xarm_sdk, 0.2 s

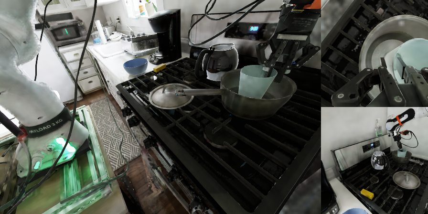R 600 -347 146, -34 -11 -93, -58 81 12, 25. Camera 157 -472 356, 36 70 -62, 83 -55 -13
arm.set_servo_cartesian([599.9, -347.1, 146.2, 172.7, -19.9, -141.9])
arm.set_gripper_position(244)

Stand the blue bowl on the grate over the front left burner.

arm.set_servo_cartesian([599.8, -347.6, 157.5, 172.7, -20.0, -142.9])
arm.set_gripper_position(310)
